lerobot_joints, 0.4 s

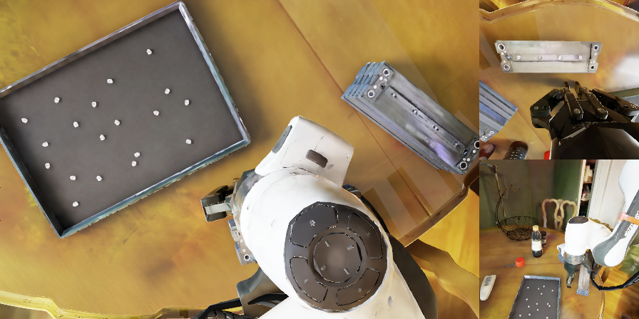R joints -10 31 19 -133 -31 161 18, 490 110 14, -1 0 -100, -28 96 0, 22. Camera 583 223 681, -9 -15 -98, 2 -99 15
{"j1.pos": -10.3, "j2.pos": 30.7, "j3.pos": 18.5, "j4.pos": -132.7, "j5.pos": -31.1, "j6.pos": 160.7, "j7.pos": 17.7, "grip.pos": 25}

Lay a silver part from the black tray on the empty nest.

{"j1.pos": -10.0, "j2.pos": 30.7, "j3.pos": 18.5, "j4.pos": -132.2, "j5.pos": -31.0, "j6.pos": 160.4, "j7.pos": 17.8, "grip.pos": 25}
